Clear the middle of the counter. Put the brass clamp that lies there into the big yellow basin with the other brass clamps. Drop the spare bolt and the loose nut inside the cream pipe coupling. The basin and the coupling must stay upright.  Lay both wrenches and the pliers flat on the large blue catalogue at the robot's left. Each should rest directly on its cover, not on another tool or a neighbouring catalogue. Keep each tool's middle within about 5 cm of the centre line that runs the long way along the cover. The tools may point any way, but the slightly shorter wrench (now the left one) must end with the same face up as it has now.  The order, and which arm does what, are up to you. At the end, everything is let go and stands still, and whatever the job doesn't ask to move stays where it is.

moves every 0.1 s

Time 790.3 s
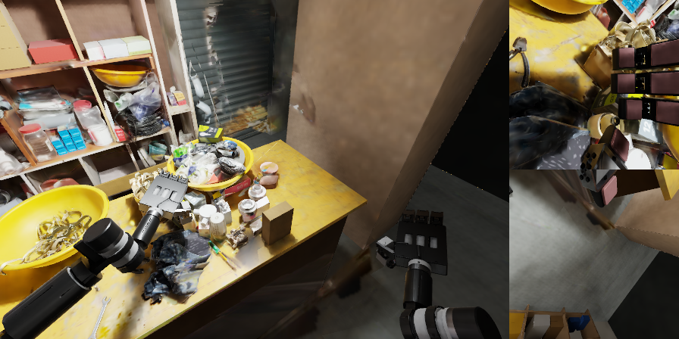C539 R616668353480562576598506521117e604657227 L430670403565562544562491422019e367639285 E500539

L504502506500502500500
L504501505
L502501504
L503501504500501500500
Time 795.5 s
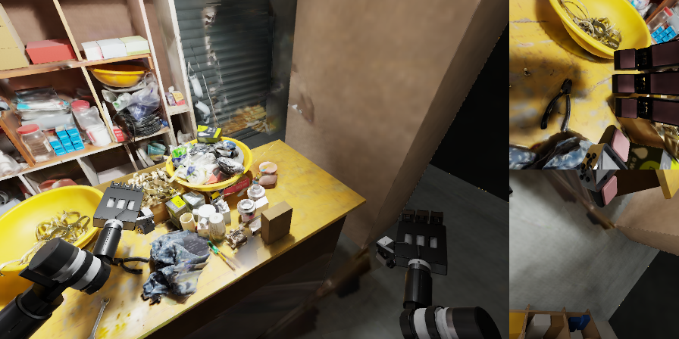C539 R614669354479562576597506521117e602658228 L393667384547566559583491445026e353644270 E500539

L456495463499488501500e483504475
L474497477499493501500e490502485
L490499491e496501494
L498500498
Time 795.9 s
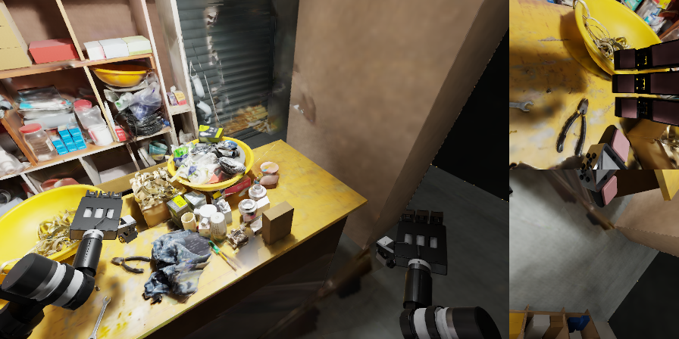C539 R616668353480562576598506521117e604657227 L386665375541567562587491452026e351645263 E500539

hold
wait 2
L496507497500498500500e500501497
L487524488499493500500e501505491
L478541476498488500500e504509483
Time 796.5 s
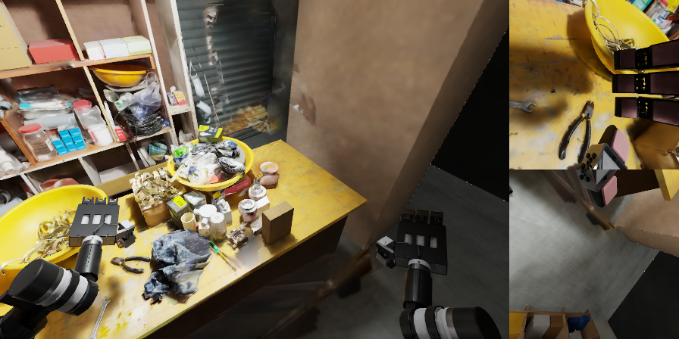C539 R616668353480562576598506521117e604657227 L381672371536567565591490459026e351646260 E500539

L472550466500485500500e505512477
L470548460503484502500e505512473
L473540458506486503500e506511473
L479529461508489503500e505509475
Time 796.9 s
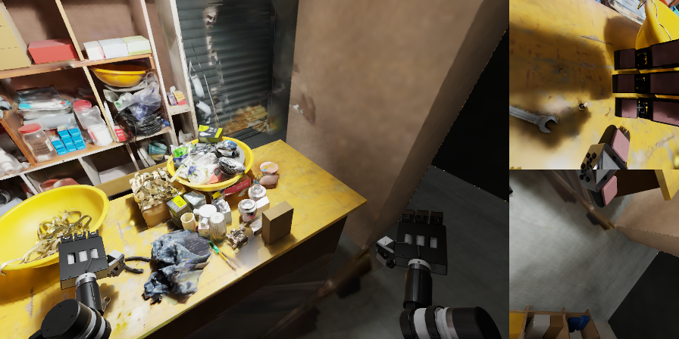C539 R616668353480562576598506521117e604657227 L370690354519562576598494481026e354651250 E500539

L485518469507493503500e504507480
L492510481504497502500e502504487
L498504493e501502496
hold
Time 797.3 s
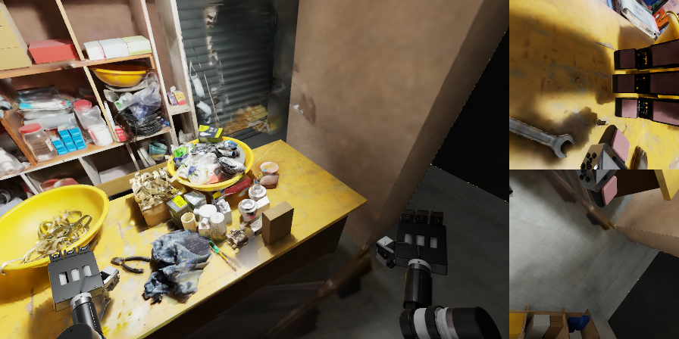C539 R616668353480562576598506521117e604657227 L367694347514558580599497485026e355652245 E500539

hold
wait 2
L500503501
L501506501
L501506500
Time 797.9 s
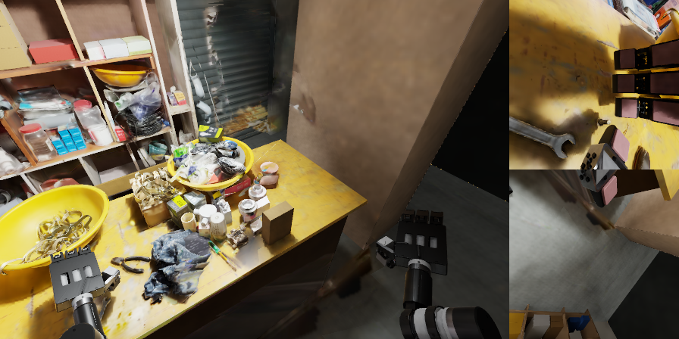C539 R616668353480562576598506521117e604657227 L367695347514558580599497485026e356652245 E500539

L500506500e508504493
L500506500e509505492
L500506499
L500504500
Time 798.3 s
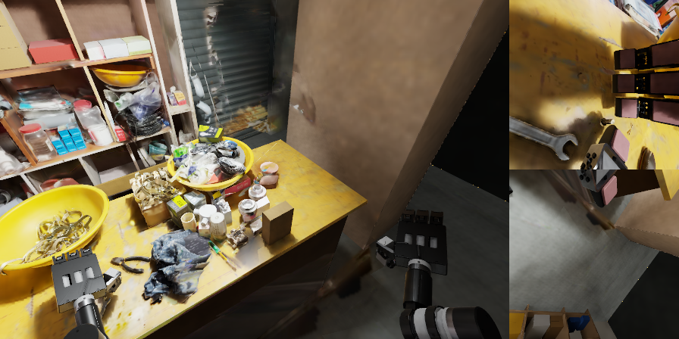C539 R616668353480562576598506521117e604657227 L367697348514558580599497485026e358653243 E500539

L500504500
L500503500
L500503500
L500503500e506503495
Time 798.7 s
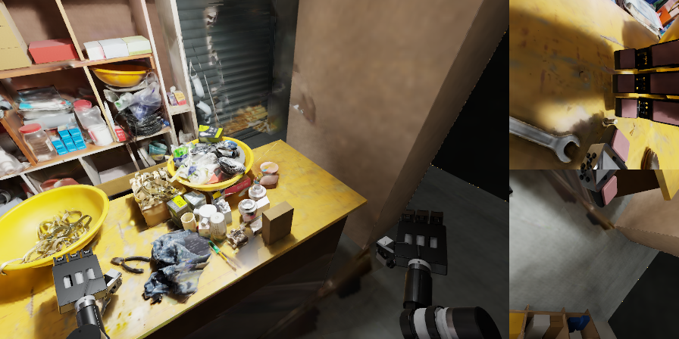C539 R616668353480562576598506521117e604657227 L367699348514558580599497485026e358654243 E500539

L500503500e506503495
L500503499
L500502499
L500503499
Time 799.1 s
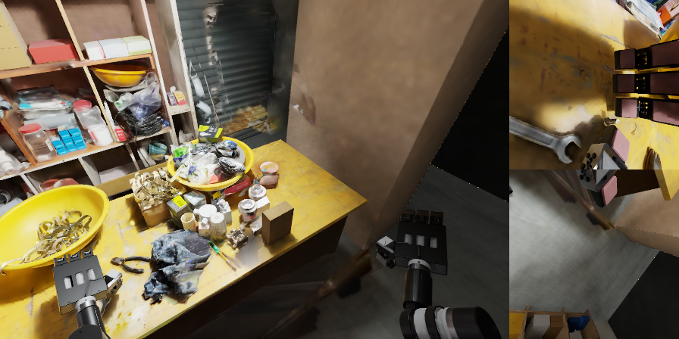C539 R616668353480562576598506521117e604657227 L367700347514558580599497485026e359654242 E500539

L500503500
L500503500
L500503500
hold
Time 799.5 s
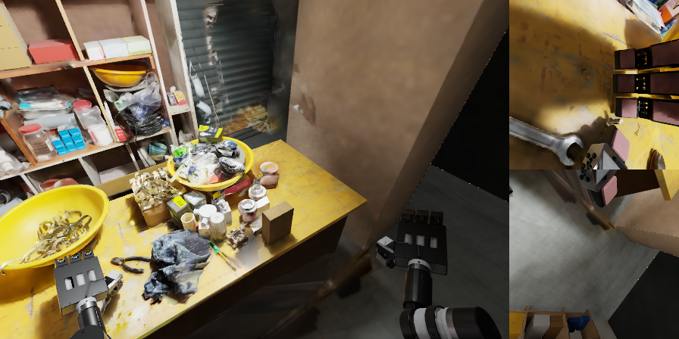C539 R616668353480562576598506521117e604657227 L367701347514558580599497485026e360654242 E500539

L500501500
L500502500
L500503500
L500503500
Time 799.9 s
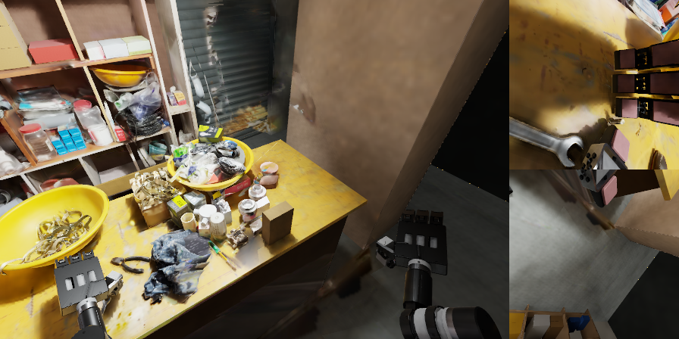C539 R616668353480562576598506521117e604657227 L367702347514558580599497485026e360654242 E500539

Le505502497
Le504502497
hold
hold
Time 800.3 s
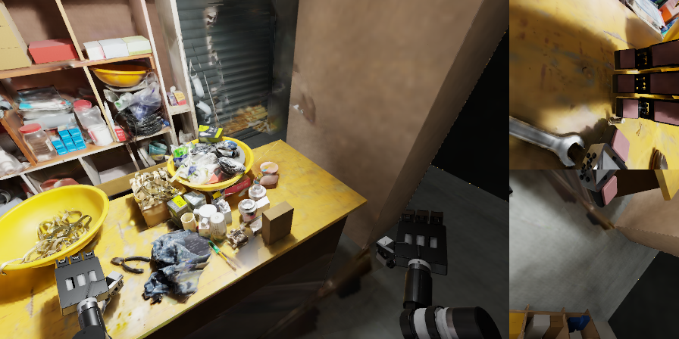C539 R616668353480562576598506521117e604657227 L367702348514558580599497485026e361655241 E500539

hold
L500500500500500500492
L500500500500500500492
hold
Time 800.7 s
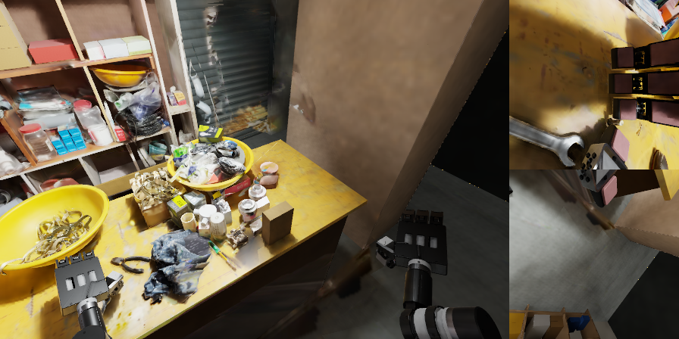C539 R616668353480562576598506521117e604657227 L367702348514558580599497485018e361655241 E500539

hold
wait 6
L500498500
L500496500
L500495500
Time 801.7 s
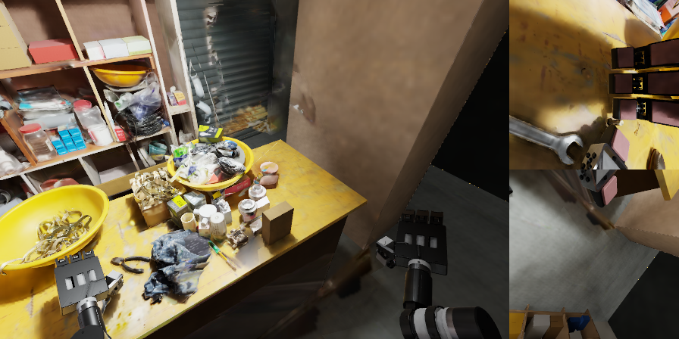C539 R616668353480562576598506521117e604657227 L367701348514558580599497485018e361655241 E500539

L500494500
L500497500
hold
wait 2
L500494500500501500500
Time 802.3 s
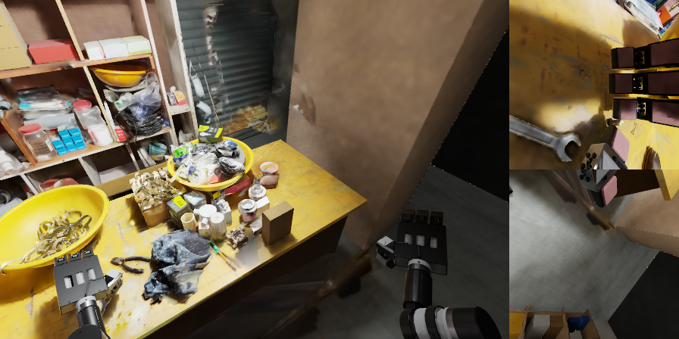C539 R616668353480562576598506521117e604657227 L367699348514558580599497485018e360654241 E500539

L501488501500502500500
L501492501
L501492502501502500500
L502488503500503500500
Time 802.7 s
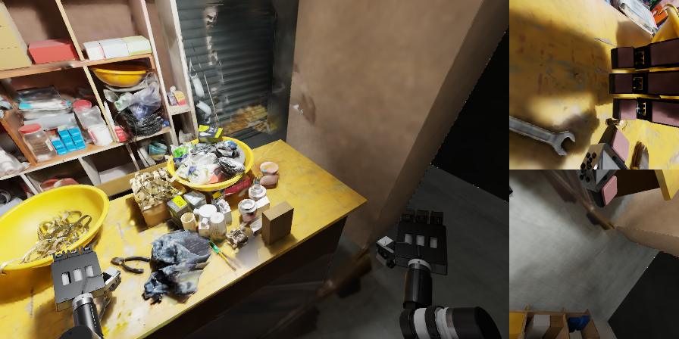C539 R616668353480562576598506521117e604657227 L368694348517558580598498481018e358654240 E500539

L503487502500503500500
L503487503501503500500
L502491502
L503491503500502500500
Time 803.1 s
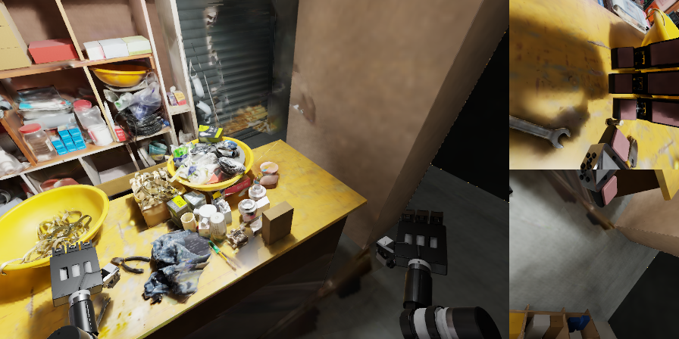C539 R616668353480562576598506521117e604657227 L369689349520558579597498478018e355653240 E500539

L505490505500503500500
L505489506500503500500
L505488505500503500500
L505488505500503500500
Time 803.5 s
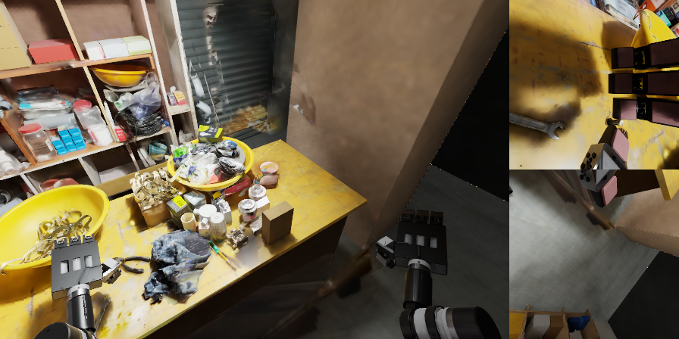C539 R616668353480562576598506521117e604657227 L371685352523558578596498473018e353652241 E500539

L505491504
L505492505500502500500
L507492507500503499500
L507492508500503499500
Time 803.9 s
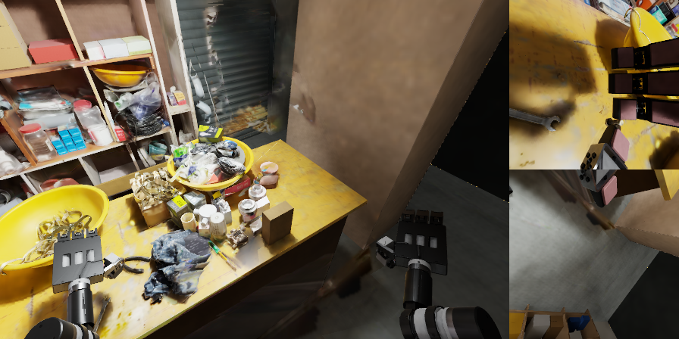C539 R616668353480562576598506521117e604657227 L374681354527558577595497469018e352651243 E500539

L508491507500503500500
L508490507501503500500
L506493506501503500500
L506494506500503500500
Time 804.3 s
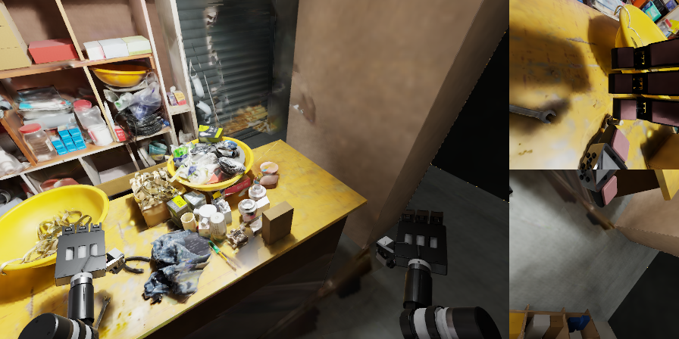C539 R616668353480562576598506521117e604657227 L377677357530558576594497465018e352651245 E500539

L508494508
L509494509500503500500
L510494508500504500500
L508494508
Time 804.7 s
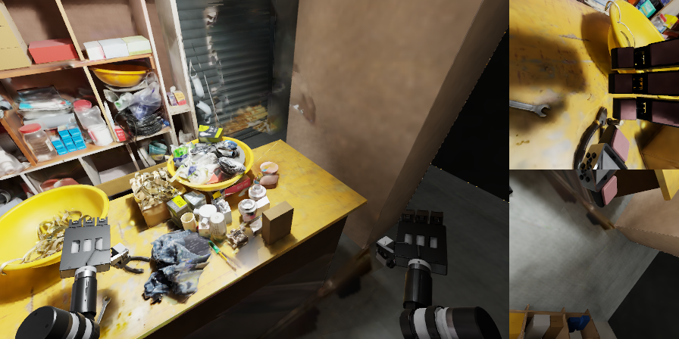C539 R616668353480562576598506521117e604657227 L381675361533558574592498461018e352650248 E500539

L507495507500502500500
L508495507500503500500
L509496508500503500500
L510496509500503500500
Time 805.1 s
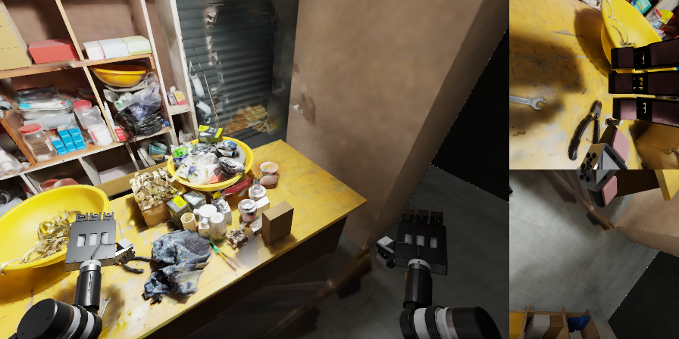C539 R616668353480562576598506521117e604657227 L385673364536558573590497457018e352650251 E500539

L509496509500503500500
L509496509500503500500
L508497507
L508497507500502500500
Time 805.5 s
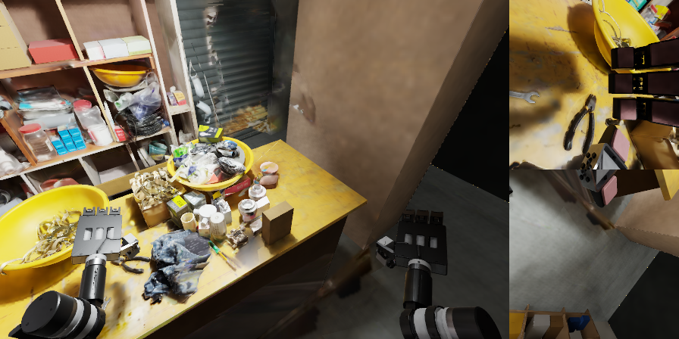C539 R616668353480562576598506521117e604657227 L388671368539559571589497454018e353649254 E500539

L510497509500503499500
L510497509500503500500
L510497509500503500500
L510498509500503500500
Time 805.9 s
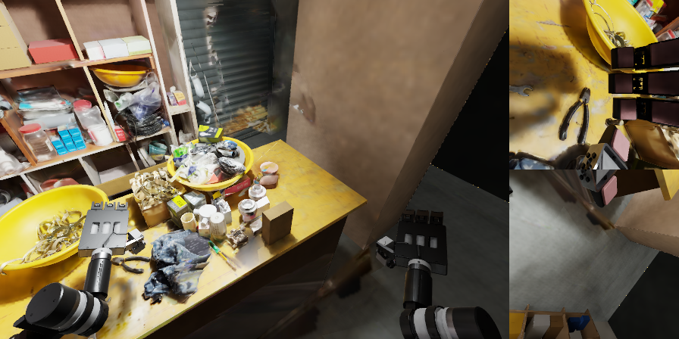C539 R616668353480562576598506521117e604657227 L393670372542558569586497450018e354649257 E500539

L508498507500503500500
L508498507500503500500
L509499508500503500500
L510499509500503500500
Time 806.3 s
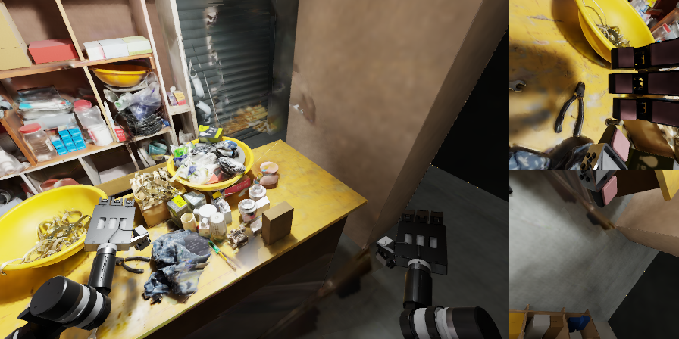C539 R616668353480562576598506521117e604657227 L396669375546559567584497446018e355648260 E500539

L510499510499503500500
L510499509499503500500
L508498507
L508499507500502500500
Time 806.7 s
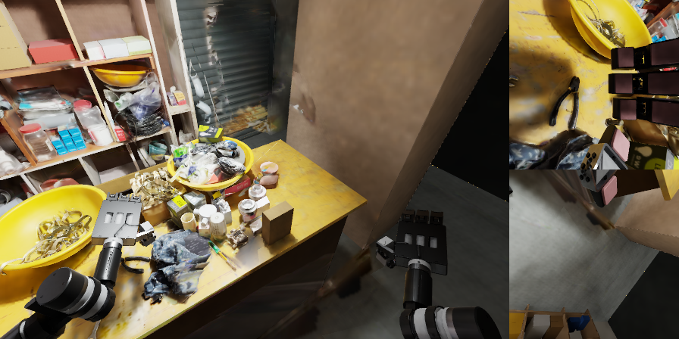C539 R616668353480562576598506521117e604657227 L400669379548559565582497443018e356647263 E500539

L510499509500503500500
L510499509500503500500
L510500509500503500500
L510500509500503500500
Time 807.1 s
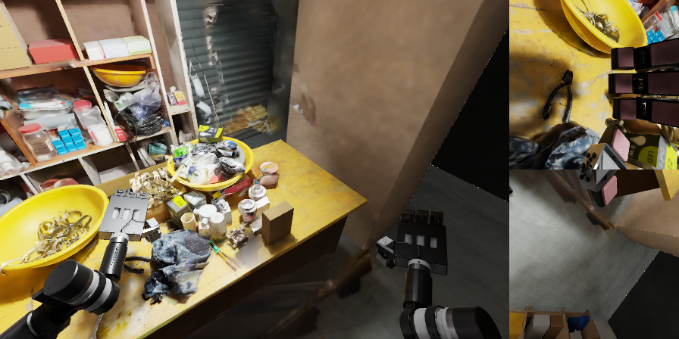C539 R616668353480562576598506521117e604657227 L404669383551559562579497439018e357646267 E500539

L508499507
L509500508499502500500
L510500509499504500500
L510500509500503500500
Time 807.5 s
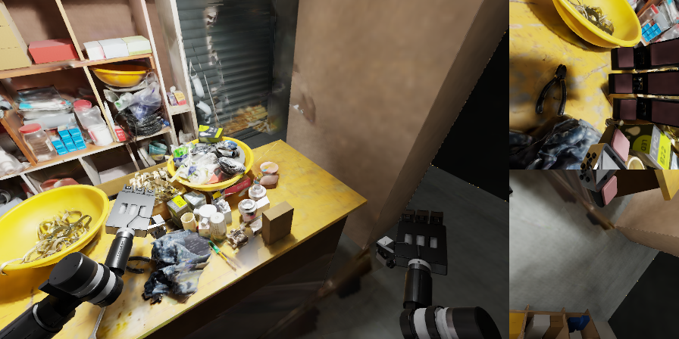C539 R616668353480562576598506521117e604657227 L408669387554560560576496436018e358645270 E500539

L509500509500503500500
L511500509500503500500
L508500508500502500500
L508500507499503500500
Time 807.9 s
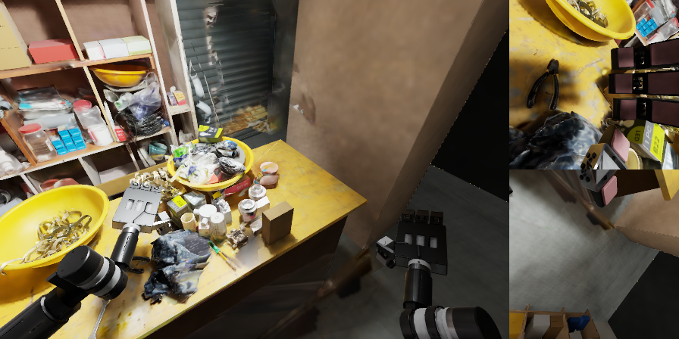C539 R616668353480562576598506521117e604657227 L412669390556560557574496432018e360644273 E500539

L509501508499503500500
L510500509500503500500
L510500509500503500500
L510501509499503500500
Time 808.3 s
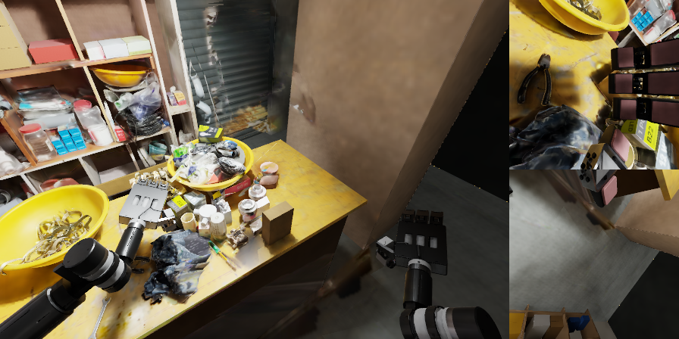C539 R616668353480562576598506521117e604657227 L417669394559560554570495429018e361642276 E500539

L508501508
L508500508500502500500
L510501508500503500500
L510501509499503500500
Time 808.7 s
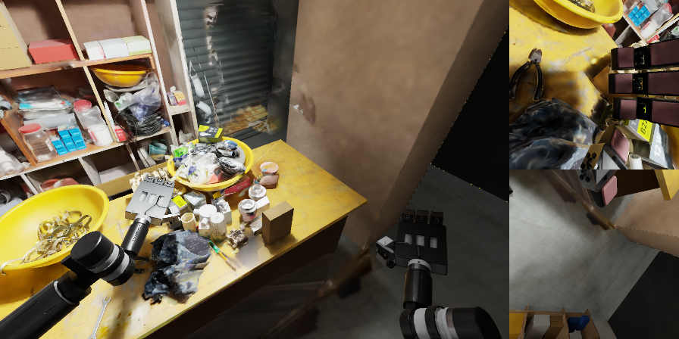C539 R616668353480562576598506521117e604657227 L421669398561561551567494426018e362641280 E500539

L510501509499503500500
L510500509500503500500
L508501507
L508501508499502500500
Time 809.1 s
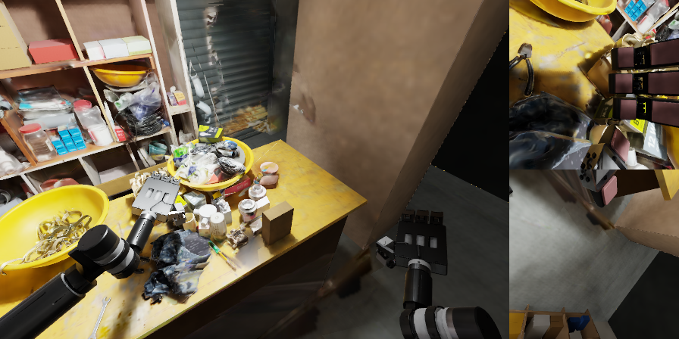C539 R616668353480562576598506521117e604657227 L424670402563561548565494424018e364640283 E500539

L509501508499503500500
L508501508500503500500e508501502
L508501507e509502501
L507502506499502500500
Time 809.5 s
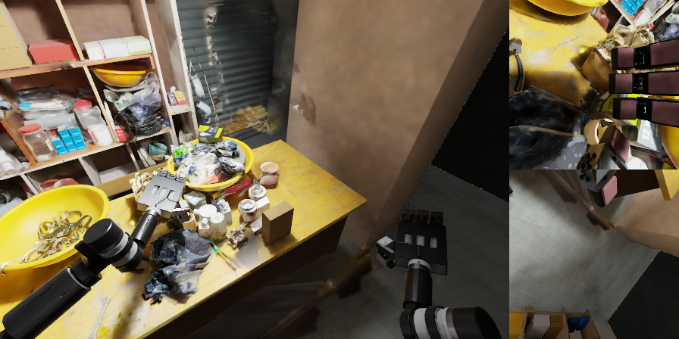C539 R616668353480562576598506521117e604657227 L428670405565562545561493421018e367639285 E500539

L507501506
L505501505500501500500
L505501504500502500500
L504500504
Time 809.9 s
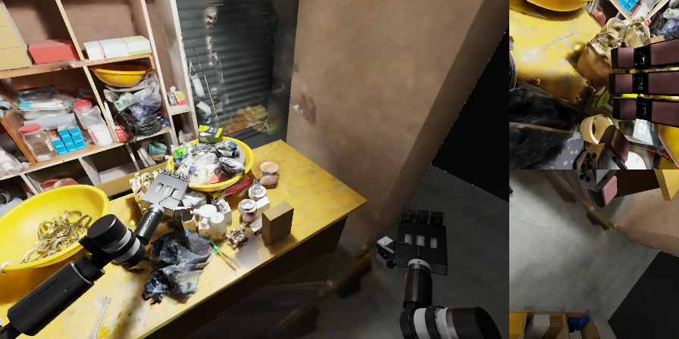C539 R616668353480562576598506521117e604657227 L430671407566562543560493420018e368638287 E500539

L504500504499501500500e505501500
L504501503
L504501503500501499500
L503501503
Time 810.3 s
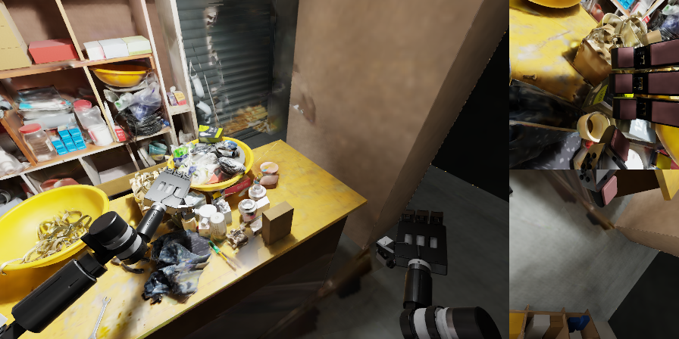C539 R616668353480562576598506521117e604657227 L432671409567562542558492419018e370638287 E500539

L502501502
L503500502499501500500
L502500502
L501500502
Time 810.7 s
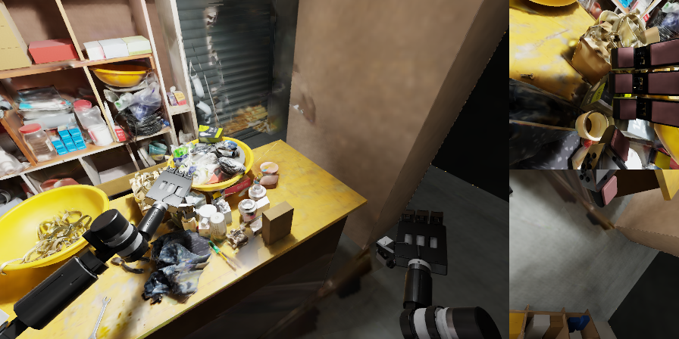C539 R616668353480562576598506521117e604657227 L433671410567562541557491419018e370637288 E500539

L502501502
L502501502500501500500
L502500501
L501500501
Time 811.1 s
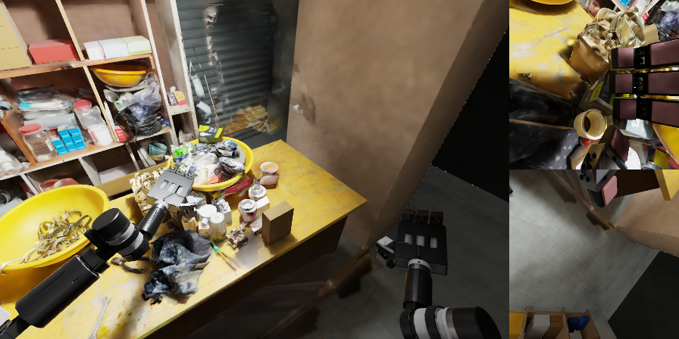C539 R616668353480562576598506521117e604657227 L434671410567562540557491418018e371637289 E500539

L501501502
L501501502500501501500
L502500501
L502500501e504503497
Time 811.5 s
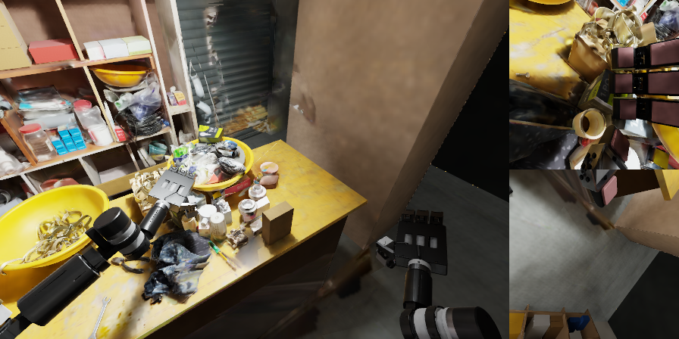C539 R616668353480562576598506521117e604657227 L434671411567563539556492418018e371636290 E500539

L502501501e504503497
L502501501500501499500
hold
hold
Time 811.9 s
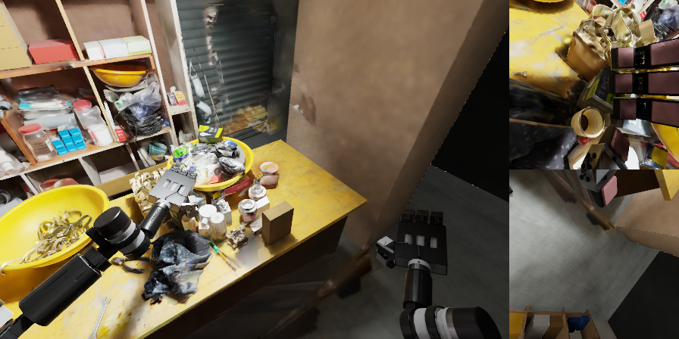C539 R616668353480562576598506521117e604657227 L435671412568562539555492417018e372637289 E500539

hold
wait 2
L499495499500500500540
L499489497500500500540
L499487496500500500522
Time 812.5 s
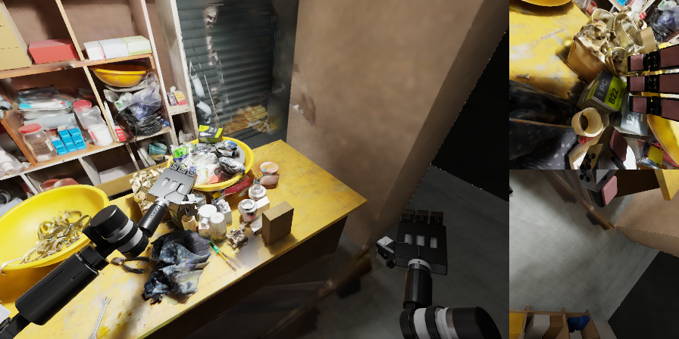C539 R616668353480562576598506521117e604657227 L435668411568563539555492417062e370636290 E500539

L499488495500500500510
L498489494
L498489493
L498489492
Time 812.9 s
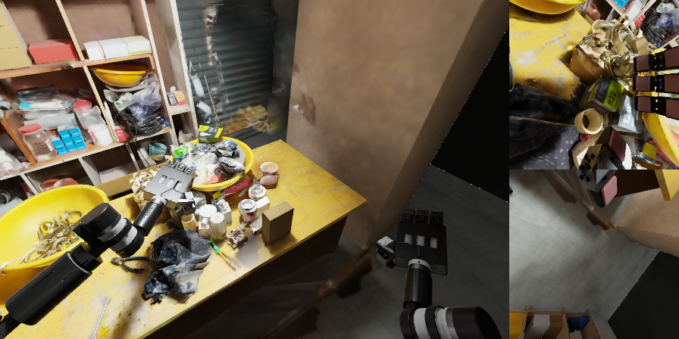C539 R616668353480562576598506521117e604657227 L434663408568563539555492417068e367635290 E500539

L498490493
L499495496
hold
hold
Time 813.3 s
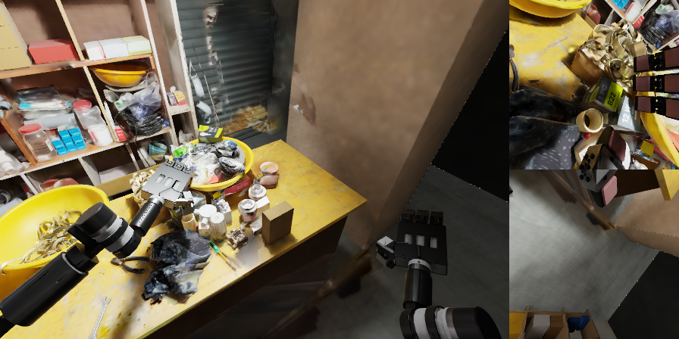C539 R616668353480562576598506521117e604657227 L434661406568563539555492417068e364635288 E500539

hold
L492501495e492503494
L471504481501501499500e472509476
L451505465502502498500e451513456
L442503454503502500500e443510445
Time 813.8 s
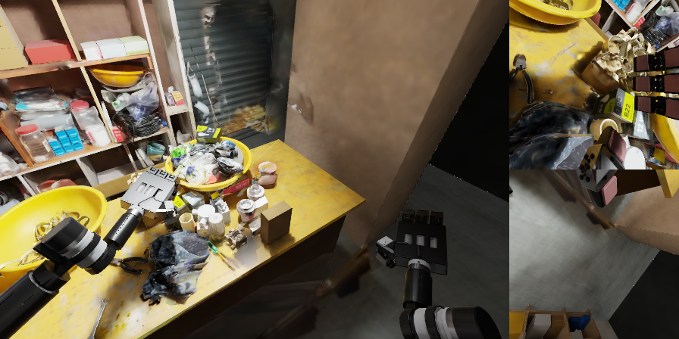C539 R614669354479562576597506521117e602658228 L418663396570560539553493416068e351639278 E500539

L447498454503503502500e448504445
L465499468502502502500e467500462
L485501487e487499484
L496502497
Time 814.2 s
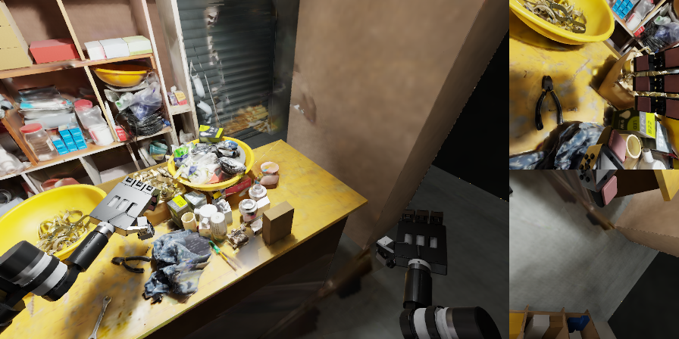C539 R616668353480562576598506521117e604657227 L409661384569561539551496414068e340639263 E500539

hold
hold
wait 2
L498502500e499500499
L492507498e496500495
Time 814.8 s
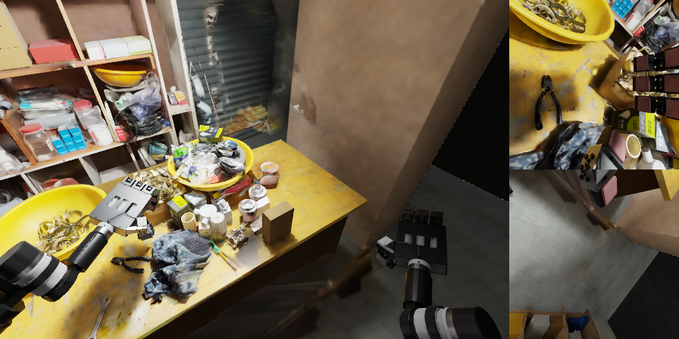C539 R616668353480562576598506521117e604657227 L408662384570560539551496414068e340639262 E500539

L484515496501499501500e492500489
L478521493501498502500e490500485
L474526490501499503500e488500481
L473529486501501503500e486499477
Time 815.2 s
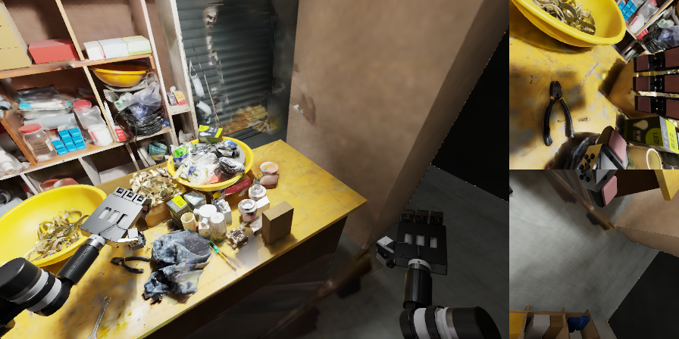C539 R616668353480562576598506521117e604657227 L400669381568561541552498415068e336639257 E500539

L473531482500502504500e486498476
L474532479499503504500e486497476
L477531477498504504500e487496477
L479529477498504505500e488496480
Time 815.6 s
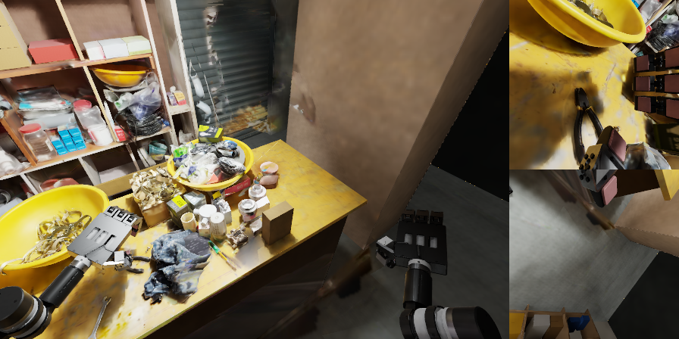C539 R616668353480562576598506521117e604657227 L389684371567565536547500412068e330637245 E500539

L483525479498503504500e490496483
L488519483497503503500e493497487
L493512489498502502500e496498492
L496504496e498499498
